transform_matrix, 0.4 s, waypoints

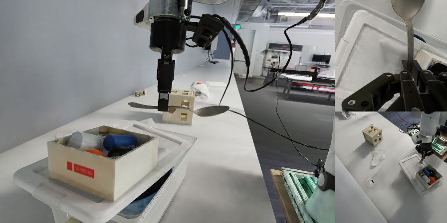R 472 194 223, -6 20 -98, -27 94 21, 11. Camera 354 611 341, 24 -93 -29, -96 -27 7
matrix: -0.960 -0.274 -0.059 0.472 -0.280 0.938 0.205 0.194 0.000 0.213 -0.977 0.223; gripper: 0.011

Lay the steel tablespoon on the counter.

matrix: -0.780 -0.612 -0.129 0.391 -0.626 0.767 0.143 0.204 0.012 0.192 -0.981 0.228; gripper: 0.000
